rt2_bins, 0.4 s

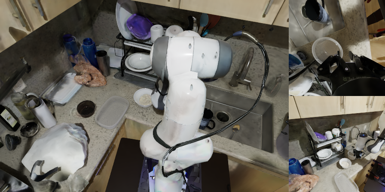R 409 34 75, 16 -10 -98, -81 56 -19, 43. Camera -328 55 997, 65 11 -75, 16 -99 -1

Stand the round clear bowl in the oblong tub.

0 128 129 128 128 127 129 254
